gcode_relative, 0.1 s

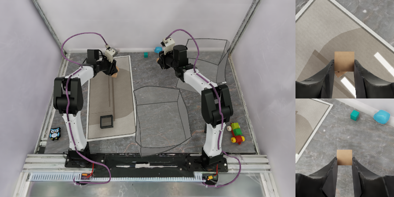R 530 -68 167, 74 55 -38, 57 -82 -6, 24. L 537 211 73, 62 -53 -58, -65 -76 0, 29. Camera -167 -24 966, 49 2 -87, 3 -100 -1

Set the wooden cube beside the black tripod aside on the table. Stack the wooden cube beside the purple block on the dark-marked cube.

T1 G91 G1 X5.2 Y7.6 Z-10.0 A-1.3 B0.7 C1.6 S0.0
T2 G91 G1 X-0.6 Y0.0 Z-0.8 A0.0 B0.3 C0.0 S0.0
